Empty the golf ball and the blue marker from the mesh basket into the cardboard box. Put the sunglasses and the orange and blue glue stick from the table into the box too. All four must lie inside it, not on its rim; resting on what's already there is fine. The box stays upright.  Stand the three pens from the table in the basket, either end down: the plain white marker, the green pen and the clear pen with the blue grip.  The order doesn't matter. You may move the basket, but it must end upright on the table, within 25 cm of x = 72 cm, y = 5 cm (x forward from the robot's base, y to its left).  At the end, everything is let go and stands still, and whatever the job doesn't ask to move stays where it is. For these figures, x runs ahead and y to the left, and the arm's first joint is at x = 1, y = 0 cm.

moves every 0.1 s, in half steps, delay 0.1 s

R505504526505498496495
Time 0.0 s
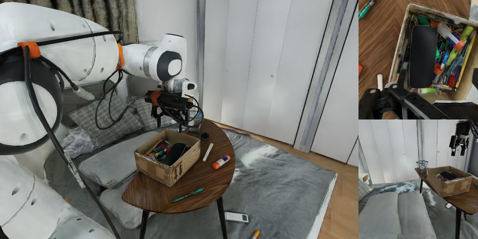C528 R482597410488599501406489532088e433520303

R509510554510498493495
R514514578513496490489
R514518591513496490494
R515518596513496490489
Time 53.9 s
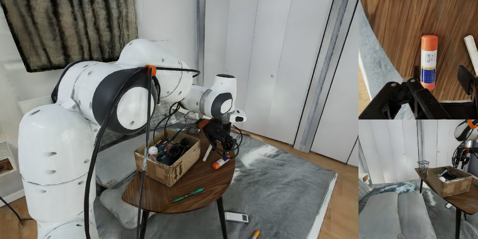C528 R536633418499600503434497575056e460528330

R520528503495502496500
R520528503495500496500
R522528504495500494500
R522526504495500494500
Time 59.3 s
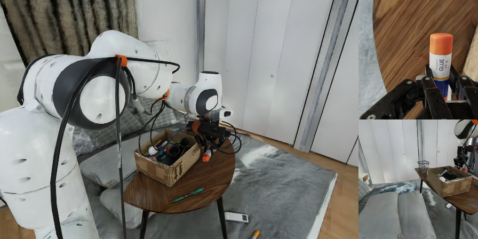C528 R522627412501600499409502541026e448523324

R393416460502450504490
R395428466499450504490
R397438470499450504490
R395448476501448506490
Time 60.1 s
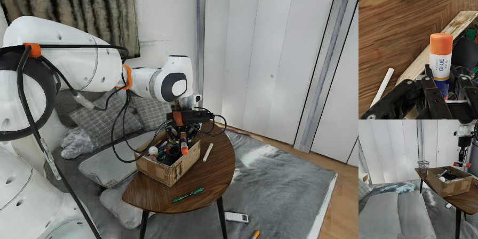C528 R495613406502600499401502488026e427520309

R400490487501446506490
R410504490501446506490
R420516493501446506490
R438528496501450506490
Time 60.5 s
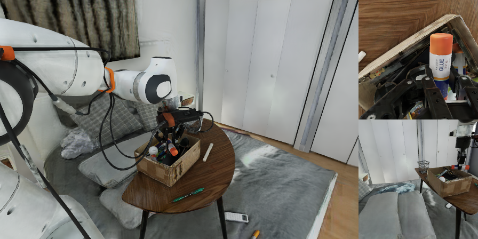C528 R482614405502600499408501460026e422521303

R454532501504458505490
R468530506504466505490
R477520508505476504490
R483514510505484504490
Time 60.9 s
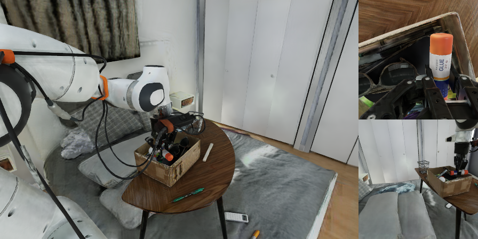C528 R475620404502600498419500441026e422521302

R487510510505490504490
R489510512504492505490
R490510510504494505490
R490510513504496505490
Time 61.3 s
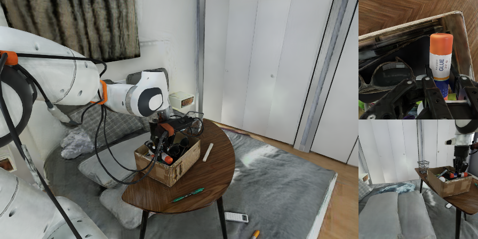C528 R474623403502600498423501436026e422521301

R490510513504496505490
R492508514504498505490
R492502514504498505490
R492496514504500505490
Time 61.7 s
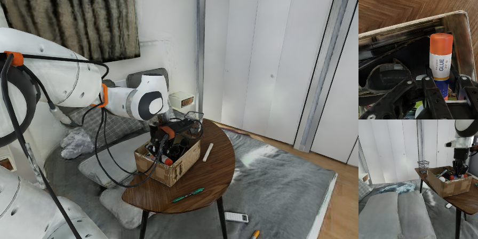C528 R474626403502600498424501435026e423521302

R492492514504500505490
R492490514504500505490
R492490514504500505490
R493490512504500505490
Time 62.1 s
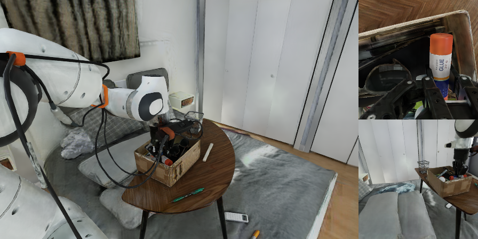C528 R474627403502600498425500434026e423521302

R493490512
R497490510
R500492507
R499494504
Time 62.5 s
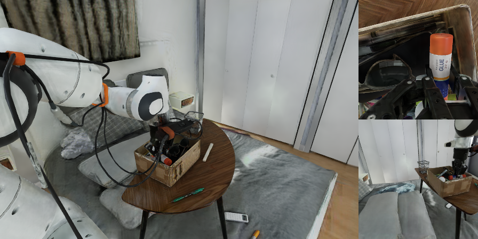C528 R473626405500600500425500434026e423521302

hold
hold
hold
hold
hold
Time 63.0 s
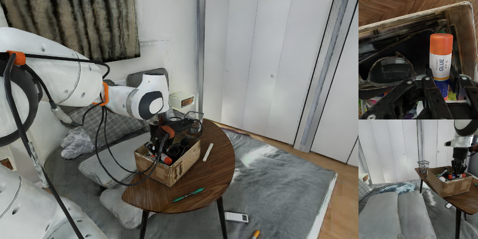C528 R473626405500600501425500434026e423521303

hold
hold
hold
hold
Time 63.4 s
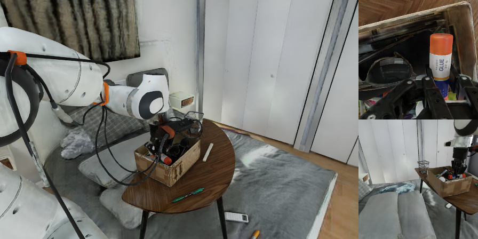C528 R473626405500600500425500434026e423521303

hold
R501500498500500500516
R501500498500500500516
R501500498500500500516
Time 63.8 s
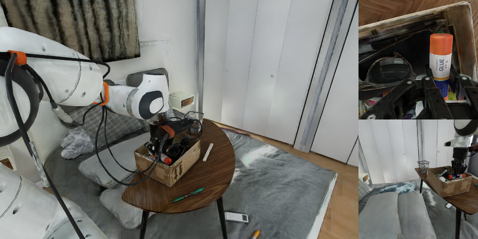C528 R473626405500600500425500434029e423521303

R501500498500500500510
hold
hold
hold
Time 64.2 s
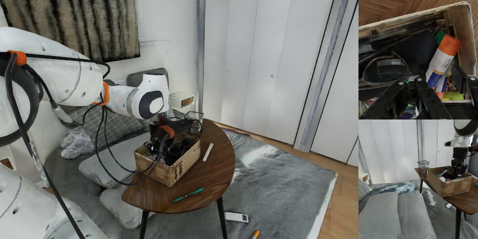C528 R473626405500600500425500434042e423521303

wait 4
R501482498500502500500
R501462498
R510454493496516499500
R517452488493528500500
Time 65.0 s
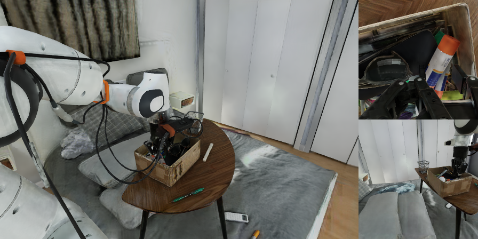C528 R473624405499600499424499435042e423521303

R524462481487542500500
R531474478484550501500
R538482476483554500500
R542490477480554500500
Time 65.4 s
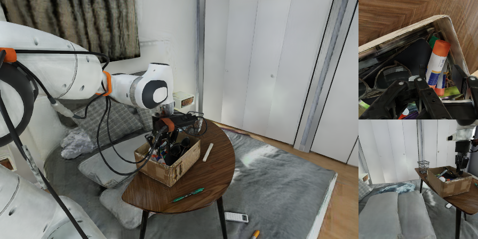C528 R476618402496600495414494450042e423521303

R546496475478556499500
R552498474477556498500
R556500472477556498500
R559502472477556498500
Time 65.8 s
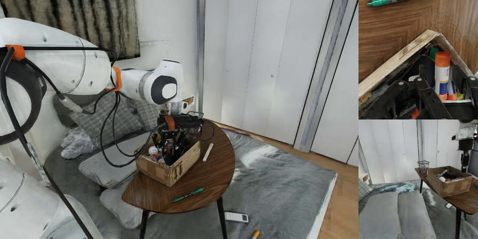C528 R481616397491599488404488475042e425520306

R563502470477556498500
R564502468477556498500
R564504468476556499495
R561508468476554499495
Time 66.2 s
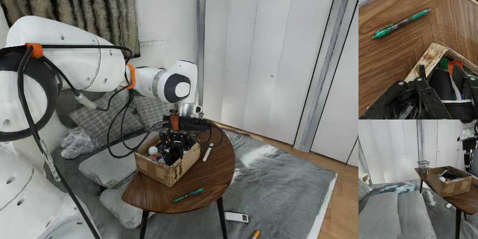C528 R489616392484597482401485503042e429520311

R557514470476554499500
R553520472474554498500
R548528476474556498500
R544532478474556498500
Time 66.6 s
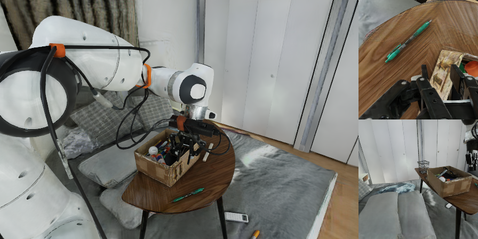C528 R496618387476595479406484531037e435520314

R540540480474554498500
R537544480474554498500
R534548481474554498500
R533548482476556499500
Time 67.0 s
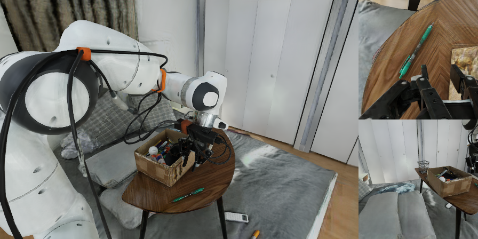C528 R500624384469592477418486556037e442521318

R532550484474556501500
R531550486476556502500
R526548489477554500500
R522544494480550503500
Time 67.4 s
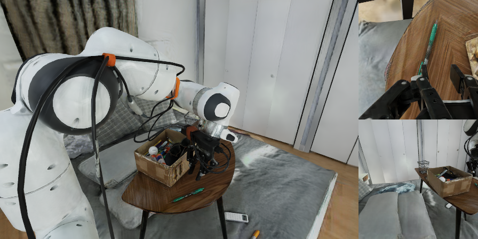C528 R504630380462589476434492574037e448522321

R517536498484542501500
R512532504488530499500
R508528506491520498500
R506526509494514498500
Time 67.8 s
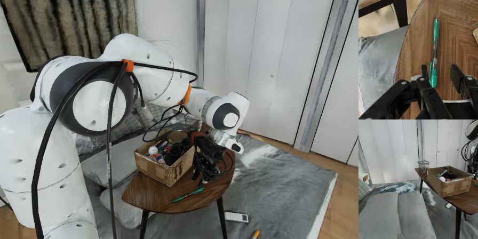C528 R507636378455587478451497587037e454524323

R506526512495510496500
R507526510496510495500
R507528510496510495500
R507526510496510495500
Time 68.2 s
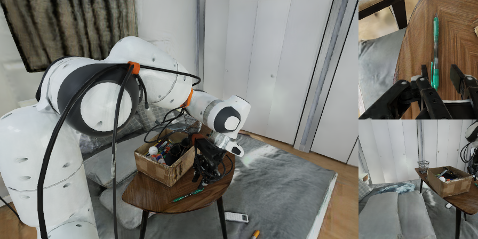C528 R507638378454586478453498588037e456525324

R506520509498508496500
R504516508498506496500
R504512508498506496500
R506510509499506494500
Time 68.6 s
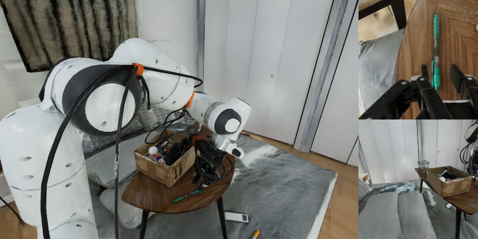C528 R507640378453586478454498589037e457525325

R506510509499506494500
R502510507498504496500
R499508504
R498506503
